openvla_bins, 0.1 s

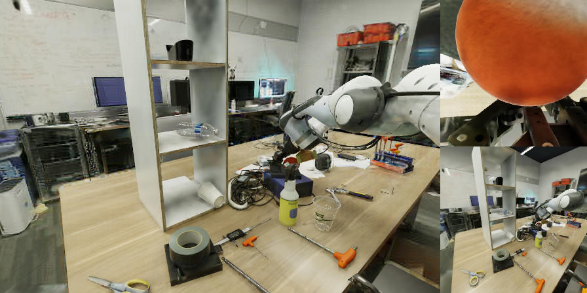R 299 72 1147, -41 55 72, -81 14 -57, 11. Camera 551, -1 -96 -29

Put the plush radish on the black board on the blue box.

128 128 128 129 127 128 14
